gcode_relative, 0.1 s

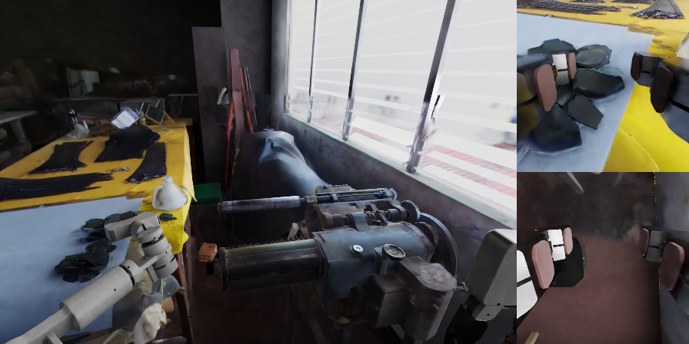R 363 -446 77, 0 0 -100, -5 -100 0, 101. L 918 573 28, 70 62 -35, 65 -76 -5, 91. Base. Head 0 23. Camera 49 0 599, 92 0 -38, 0 -100 -1

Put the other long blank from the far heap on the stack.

T2 G91 G1 X-0.9 Y-1.7 Z1.7 A-0.1 B0.1 C0.3 S90.9
